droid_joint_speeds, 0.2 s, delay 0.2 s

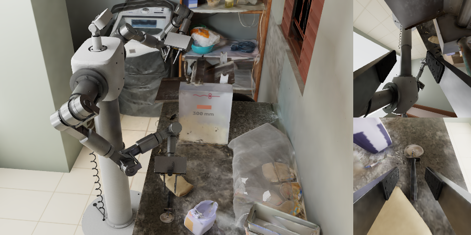R joints 125 -105 -123 -64 -35 122 107, 370 -265 63, 4 -71 -71, -100 -5 0, 47. L joints -129 -44 95 -117 -121 118 -131, 300 411 464, -31 -63 -71, 88 -47 3, 55. Camera 537 -1562 1411, -8 82 -56, 99 10 0

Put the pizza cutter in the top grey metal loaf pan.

[-0.02, 0.04, -0.09, 0.18, 0.14, -0.15, 0.19, 0.53, 0.00, 0.00, 0.00, 0.00, 0.00, 0.00, 0.00, 0.41]
